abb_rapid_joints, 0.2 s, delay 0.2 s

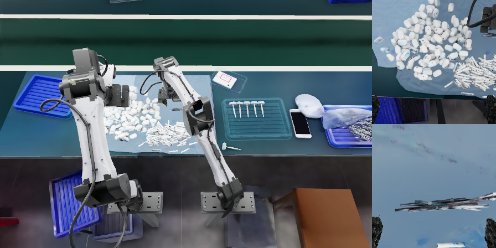R joints 28 155 153 -92 8 32, 442 29 50, 0 -15 -99, -7 -99 15, 93. L joints 13 77 99 -84 5 10, 274 232 322, 48 3 -87, 3 -100 -1, 94. Camera -173 -8 945, 49 -1 -87, 0 -100 1
T_ROB_R: MoveAbsJ [27.8,154.7,152.8,-91.8,7.8,32.0], vmax, fine, tool0;
T_ROB_R: g_MoveTo 92.9;
T_ROB_L: MoveAbsJ [13.1,76.8,99.5,-84.0,5.3,10.2], vmax, fine, tool0;
T_ROB_L: g_MoveTo 94.0;

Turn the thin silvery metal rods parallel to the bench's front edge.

T_ROB_R: MoveAbsJ [28.2,154.0,144.9,-86.8,8.4,31.9], vmax, fine, tool0;
T_ROB_R: g_MoveTo 94.0;
